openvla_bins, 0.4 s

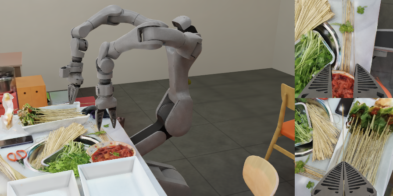R -441 24 1936, -17 96 21, -72 -26 64, 0. L -209 147 1700, -2 93 38, 89 -15 43, 71. Base. Camera 831, 0 -94 -34

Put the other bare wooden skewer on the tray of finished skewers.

104 122 133 122 154 140 0 117 121 161 125 137 128 172 128 128 128
